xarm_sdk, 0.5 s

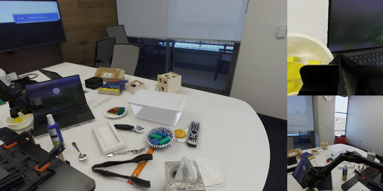R 420 459 63, 54 34 -77, 74 -63 24, 0. Camera -40 -629 620, 77 46 -44, 50 -87 -4
arm.set_servo_cartesian([420.3, 458.5, 62.5, 162.8, -36.1, 59.6])
arm.set_gripper_position(0)

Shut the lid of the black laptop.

arm.set_servo_cartesian([414.0, 461.4, 61.5, 163.1, -35.9, 59.5])
